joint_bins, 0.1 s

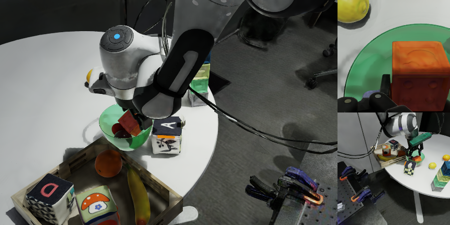R joints -3 39 -5 -110 -36 156 -44, 643 -111 84, 14 -31 -94, -92 30 -24, 75. Camera 149 545 830, 38 -64 -66, -86 -51 0

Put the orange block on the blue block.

128 128 128 128 127 128 128 189
